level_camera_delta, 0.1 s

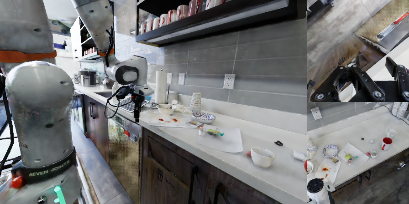R -84 252 698, -4 98 21, -3 -21 98, 55. Camera 289, 1 21 98, 100 -3 0

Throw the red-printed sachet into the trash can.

R494481555476524487501
